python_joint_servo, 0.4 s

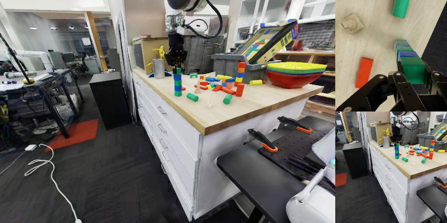R joints 9 14 14 -112 -3 126 6, 559 230 137, 0 -1 -100, -30 96 0, 30. Camera -9 534 249, 81 -34 -47, -41 -91 -6
arm.servo_j([0.161, 0.242, 0.243, -1.951, -0.056, 2.204, 0.109])
arm.gripper.move(0.030)

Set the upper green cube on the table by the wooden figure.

arm.servo_j([0.160, 0.229, 0.243, -1.957, -0.052, 2.198, 0.105])
arm.gripper.move(0.019)
